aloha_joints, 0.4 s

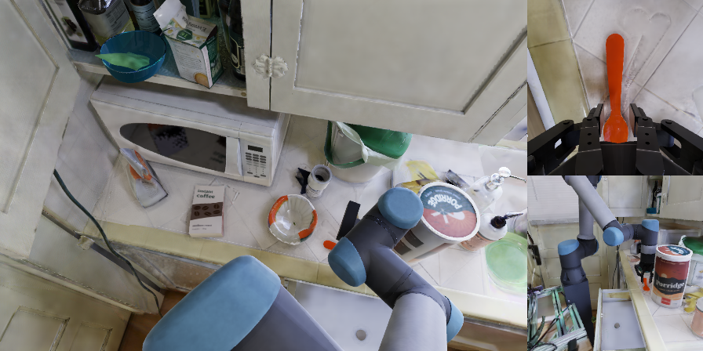R joints -241 -82 131 -140 -90 -113, 317 -301 40, 0 0 -100, 79 -62 0, 30. Camera 145 3 883, 46 -13 -88, -26 -97 0
[-4.214, -1.429, 2.292, -2.436, -1.570, -1.980, 0.36]

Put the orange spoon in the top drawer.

[-4.215, -1.414, 2.299, -2.454, -1.570, -1.981, 0.36]
